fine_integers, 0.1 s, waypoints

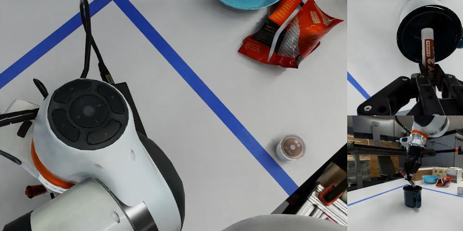R 402 42 146, 13 27 -95, -88 47 2, 17. Camera 240 -27 887, 13 -16 -98, -76 -65 0
40210,4180,14644,-14737,24740,2474,1714

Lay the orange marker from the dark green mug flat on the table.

39737,4519,17229,-14435,24764,2198,20
